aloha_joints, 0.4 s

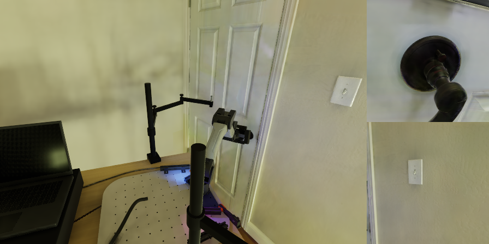R joints 45 153 96 38 20 87, 487 465 -22, 87 39 -30, -20 -28 -94, 74. Camera -255 -542 607, 28 87 -42, 95 -30 0
[0.787, 2.673, 1.673, 0.667, 0.350, 1.518, 1.00]

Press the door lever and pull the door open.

[0.787, 2.668, 1.666, 0.675, 0.342, 1.513, 0.23]
